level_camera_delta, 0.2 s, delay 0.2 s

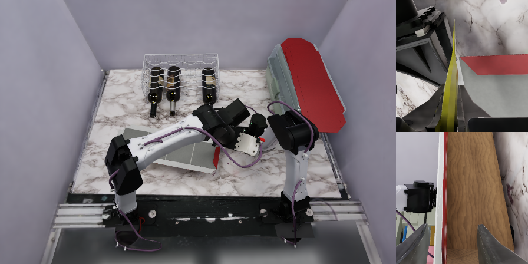R 76 786 408, -99 5 9, 6 98 19, 38. L 108 680 342, 45 88 12, -36 30 -88, 7. Camera 852, 0 87 49, 100 0 0

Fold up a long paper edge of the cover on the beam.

R500500500500500500462 L500505499500500500493
